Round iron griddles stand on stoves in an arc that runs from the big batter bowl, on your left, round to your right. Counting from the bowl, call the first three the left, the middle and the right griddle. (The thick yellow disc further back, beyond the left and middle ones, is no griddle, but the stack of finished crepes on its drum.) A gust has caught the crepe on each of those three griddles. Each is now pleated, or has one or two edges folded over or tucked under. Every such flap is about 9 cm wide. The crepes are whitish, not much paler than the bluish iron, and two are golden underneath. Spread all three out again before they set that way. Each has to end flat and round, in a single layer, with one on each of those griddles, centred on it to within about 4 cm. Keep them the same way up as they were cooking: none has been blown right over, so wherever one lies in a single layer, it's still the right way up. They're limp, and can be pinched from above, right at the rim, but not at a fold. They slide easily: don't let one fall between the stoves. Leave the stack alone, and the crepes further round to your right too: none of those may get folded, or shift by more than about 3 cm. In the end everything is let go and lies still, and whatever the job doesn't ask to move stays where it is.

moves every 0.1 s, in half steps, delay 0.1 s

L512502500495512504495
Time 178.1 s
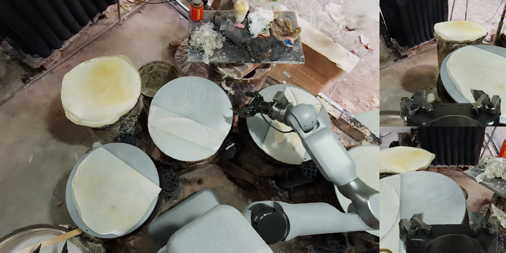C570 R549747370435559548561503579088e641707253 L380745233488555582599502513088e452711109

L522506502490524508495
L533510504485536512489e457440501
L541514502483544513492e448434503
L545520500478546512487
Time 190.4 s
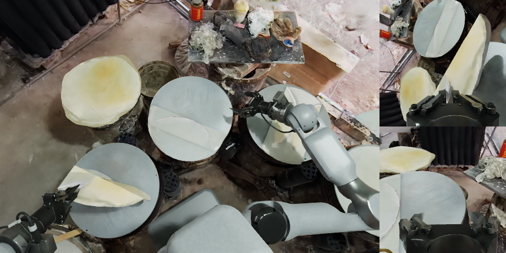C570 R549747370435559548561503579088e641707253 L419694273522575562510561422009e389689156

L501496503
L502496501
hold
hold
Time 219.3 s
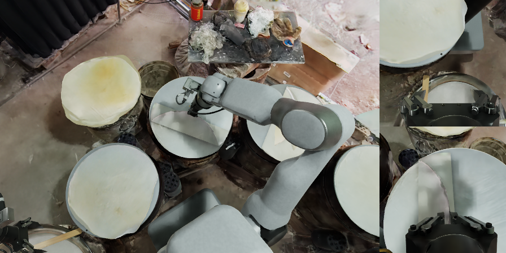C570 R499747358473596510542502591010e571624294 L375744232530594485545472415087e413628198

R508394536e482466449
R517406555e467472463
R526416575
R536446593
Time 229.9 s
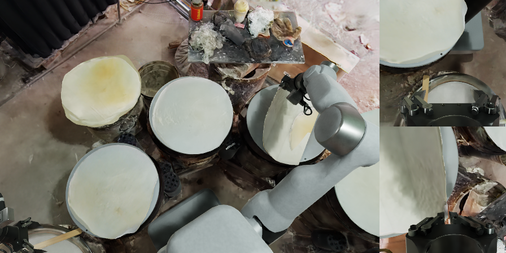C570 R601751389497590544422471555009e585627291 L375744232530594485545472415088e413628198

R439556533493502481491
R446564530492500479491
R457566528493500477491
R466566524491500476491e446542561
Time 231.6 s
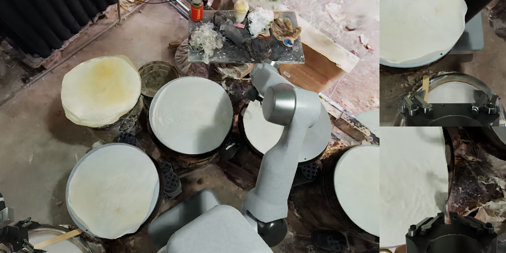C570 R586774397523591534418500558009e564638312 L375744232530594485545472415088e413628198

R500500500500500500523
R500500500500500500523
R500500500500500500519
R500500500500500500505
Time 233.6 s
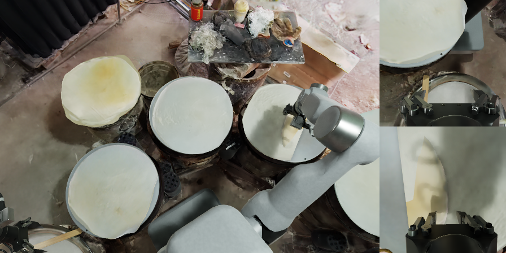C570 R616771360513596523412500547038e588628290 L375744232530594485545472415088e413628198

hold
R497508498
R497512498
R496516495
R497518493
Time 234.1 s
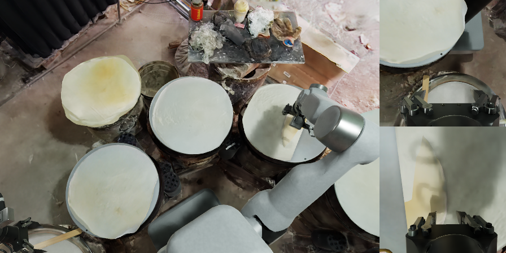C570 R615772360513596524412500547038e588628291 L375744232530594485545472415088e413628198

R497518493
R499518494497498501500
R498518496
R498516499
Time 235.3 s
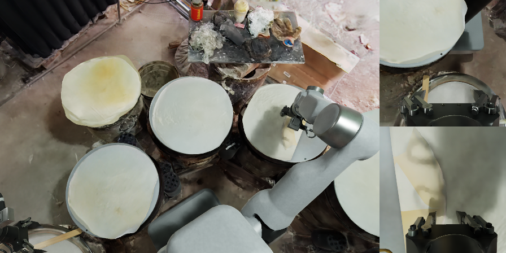C570 R615776360512597523411500546039e589631293 L375744232530594485545472415088e413628198

R499504497500500500461
R499504497500500500472
R501502498500500500490
R501502498500500500490
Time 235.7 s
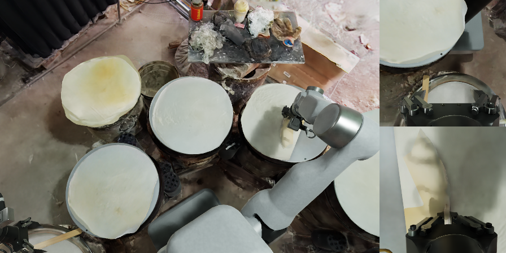C570 R615776360512596523411500546010e589631293 L375744232530594485545472415088e413628198

R501500498500500500490
hold
hold
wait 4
R504466498
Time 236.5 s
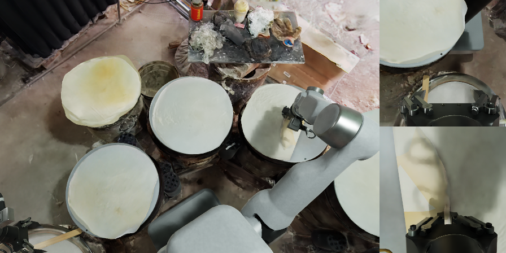C570 R615777360512597523411500546010e589630293 L375744232530594485545472415088e413628198

R508430495
R519408495
R527406491
R544414482
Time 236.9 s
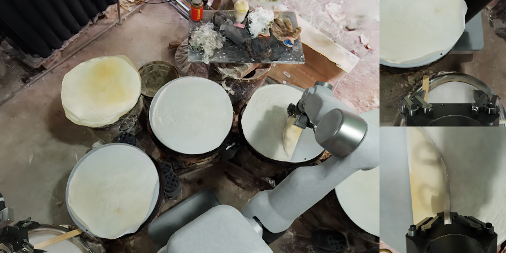C570 R617764357512597522411500546010e586625286 L375744232530594485545472415088e413628198

R555420480
R570438470
R578450469
R584478463e517500480
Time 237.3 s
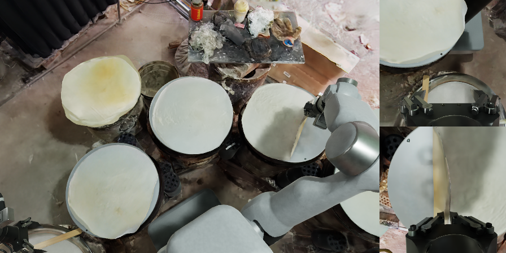C570 R629750351512597522411501546010e587620276 L375744232530594485545472415088e413628198

R587498462e519506495
R586524459
R580538465
R565560472
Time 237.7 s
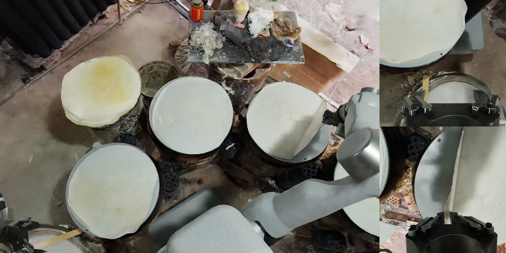C570 R647753342512597523411500546010e594623274 L375744232530594485545472415088e413628198

R557572476e532534539
R541580483e526538549
R537582483
R520568491
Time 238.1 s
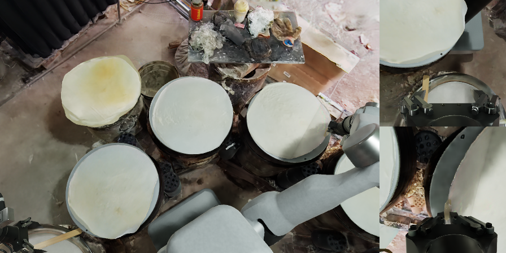C570 R655766339512596523411500546010e601629279 L375744232530594485545472415088e413628198

R512554496
R509526501
R504510500
hold
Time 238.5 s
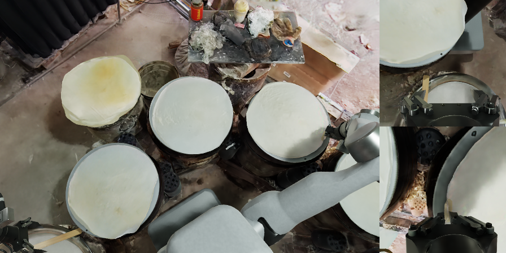C570 R657775338512596523411500546010e605634282 L375744232530594485545472415088e413628198

hold
R503500499500500500523
R503500499500500500523
R500500500500500500519
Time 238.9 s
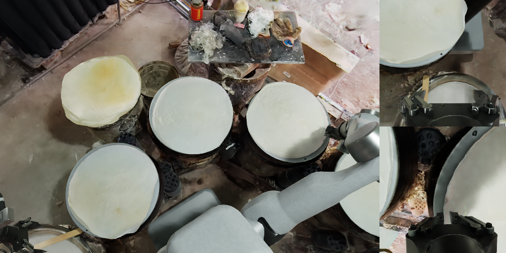C570 R658775338512596523411500546019e605634282 L375744232530594485545472415088e413628198

R499500502500500500505
hold
hold
hold
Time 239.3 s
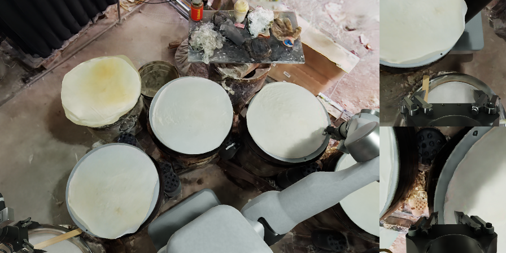C570 R658775338512597523411500546031e605634282 L375744232530594485545472415088e413628198

R500474500
R500448500
R505420510501498498522
R506414518501500498522
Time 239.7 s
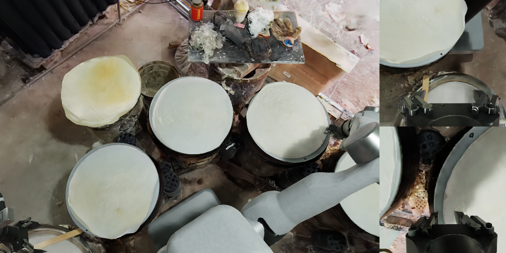C570 R657769337512597523411500546034e602631281 L375744232530594485545472415088e413628198

R513418539501500498537e458480514
R516428554503500499525e463492533
R521446553501500498530
R521454550502498497518
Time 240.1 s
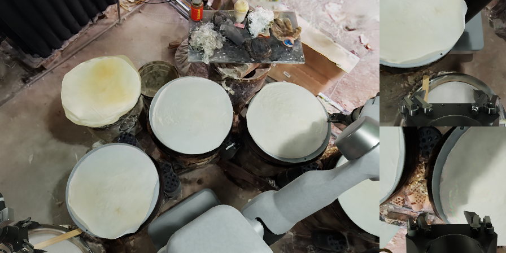C570 R659755345511597523411499546073e596628283 L375744232530594485545472415088e413628198

R512476531501498498511
R504492512e487502518
Re488502516
R504500498
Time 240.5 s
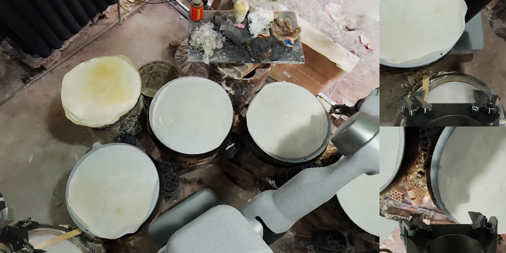C570 R660751350511597523411500546087e595629286 L375744232530594485545472415088e413628198

R503496499
R502496501
hold
hold
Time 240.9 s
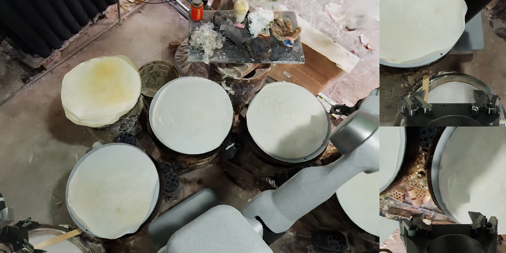C570 R661750350512597523411500546087e594629286 L375744232530594485545472415088e413628198

hold
hold
hold
hold
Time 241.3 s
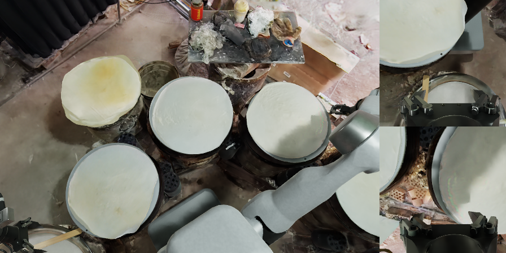C570 R661750350512597523411500546087e594629286 L375744232530594485545472415088e413628198

hold
hold
hold
hold
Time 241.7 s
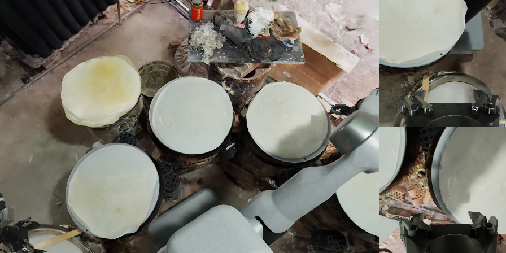C570 R661750350512597523411500546087e594629286 L375744232530594485545472415088e413628198

hold
hold
hold
hold
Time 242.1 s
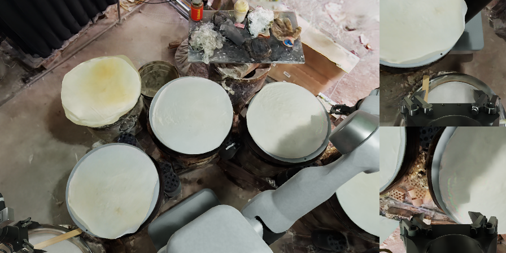C570 R661750350512597523411500546087e594629287 L375744232530594485545472415088e413628198

done
